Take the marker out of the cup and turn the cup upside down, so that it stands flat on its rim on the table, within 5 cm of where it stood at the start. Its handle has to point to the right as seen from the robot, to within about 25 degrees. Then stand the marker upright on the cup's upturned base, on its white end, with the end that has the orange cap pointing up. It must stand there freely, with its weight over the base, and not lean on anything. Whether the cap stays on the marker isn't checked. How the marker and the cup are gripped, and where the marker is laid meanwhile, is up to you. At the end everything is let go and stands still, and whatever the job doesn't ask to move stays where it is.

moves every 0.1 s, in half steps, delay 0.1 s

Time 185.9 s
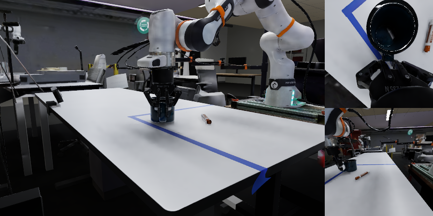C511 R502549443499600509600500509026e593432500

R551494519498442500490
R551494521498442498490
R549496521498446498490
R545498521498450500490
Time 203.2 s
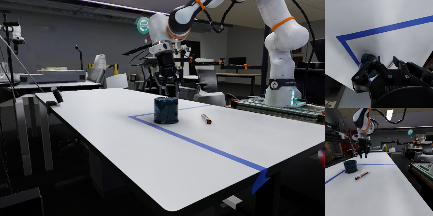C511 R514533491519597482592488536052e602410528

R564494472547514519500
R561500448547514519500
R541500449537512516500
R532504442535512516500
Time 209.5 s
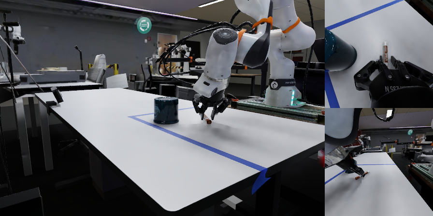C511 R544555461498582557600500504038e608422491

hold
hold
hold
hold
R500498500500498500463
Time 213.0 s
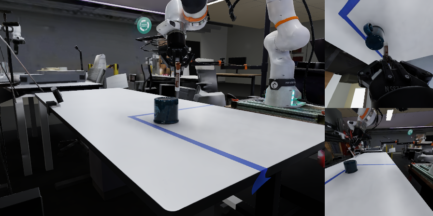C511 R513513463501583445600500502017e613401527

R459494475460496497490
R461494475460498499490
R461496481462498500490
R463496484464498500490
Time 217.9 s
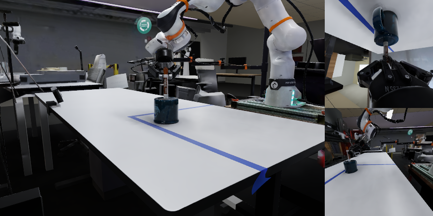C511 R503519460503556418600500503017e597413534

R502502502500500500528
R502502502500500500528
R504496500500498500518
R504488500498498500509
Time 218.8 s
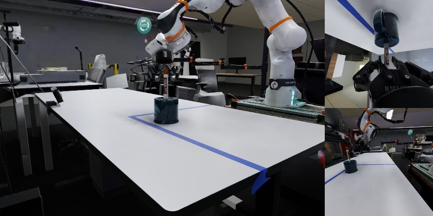C511 R503520460503557418600500503045e596414534

R506492502
R504496502
R502478532
R500458562
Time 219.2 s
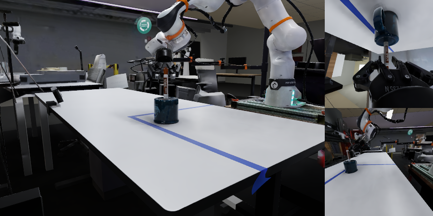C511 R503518462503556417600500504045e598412535

R500436586
R502422600
R506434587
R514450567506498496500
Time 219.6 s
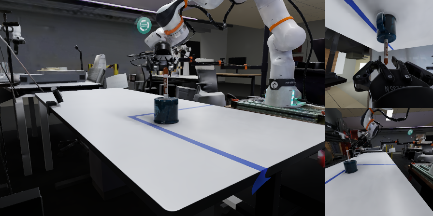C511 R501507473501554416600502503045e601410537

R518478537506498494500
R519498517506498494500
R518512507506498494500
R518516507506498494500
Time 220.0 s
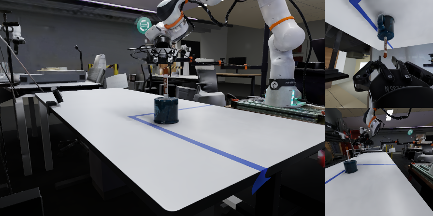C511 R501502477501554416600502503045e604407539

R516516507506498494500
R514514507506498494500
R510510505506500496500
R506504502
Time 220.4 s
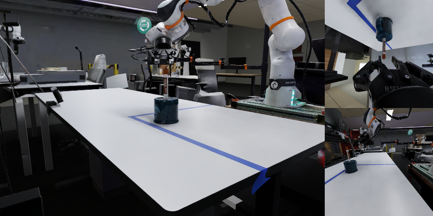C511 R503504478503556417600500504045e604407539

hold
hold
R498500504
R496502502
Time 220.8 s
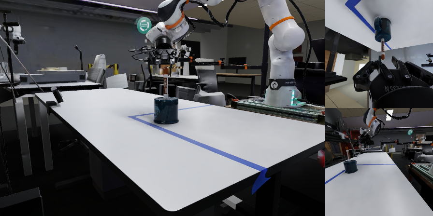C511 R503504478504556418600500504045e604407539

R496504502
R498502500
hold
hold
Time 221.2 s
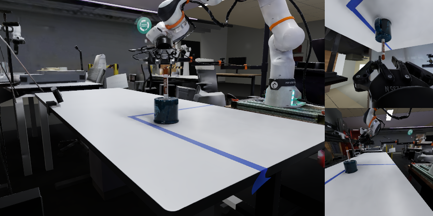C511 R503504478503557418600500504045e604407539

hold
hold
hold
hold
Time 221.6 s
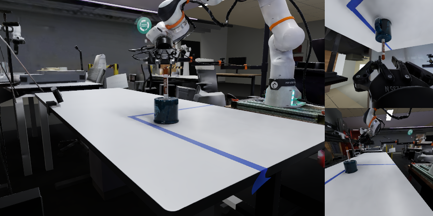C511 R503504478503557418600500504045e604407539

hold
hold
hold
hold
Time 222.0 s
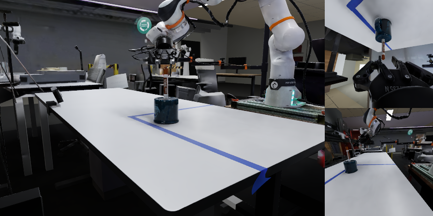C511 R503504478503557418600500504045e604407539

hold
hold
hold
hold
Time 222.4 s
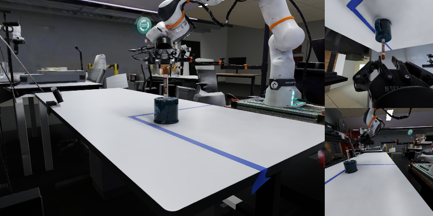C511 R503504478503557418600500504045e604407539

done
